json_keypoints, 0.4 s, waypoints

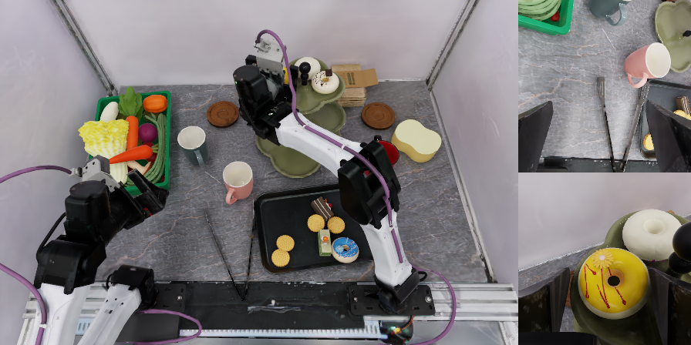R 511 -42 273, 92 -37 -11, -37 -93 3, 77. L 176 267 230, 83 -8 -55, 22 -87 45, 92. Camera -167 -26 940, 50 5 -86, 2 -100 -5
{"right": {"points": [400.7, 3.0, 285.9, 529.3, 2.9, 271.7, 493.2, -86.8, 274.5]}, "left": {"points": [75.9, 276.4, 296.6, 187.8, 218.7, 255.5, 163.4, 315.8, 205.4]}}

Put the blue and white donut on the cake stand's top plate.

{"right": {"points": [364.9, 16.2, 339.2, 491.5, 23.6, 313.6, 461.2, -68.1, 320.6]}, "left": {"points": [75.8, 276.4, 296.5, 187.8, 218.8, 255.4, 163.4, 316.0, 205.4]}}
